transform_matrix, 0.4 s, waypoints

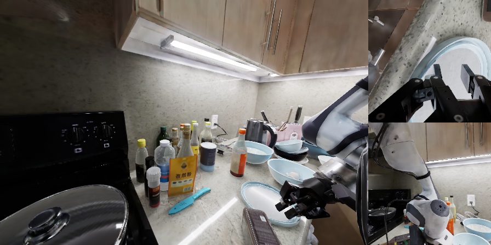R 454 -79 26, 43 36 -83, 64 53 56, 32. Camera 378 394 393, 81 -54 -21, -55 -84 3
matrix: -0.637 0.640 0.429 0.454 0.771 0.528 0.356 -0.079 0.001 0.558 -0.830 0.026; gripper: 0.032

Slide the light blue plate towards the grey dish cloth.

matrix: -0.641 0.630 0.438 0.390 0.767 0.526 0.367 -0.068 0.001 0.571 -0.821 0.034; gripper: 0.033
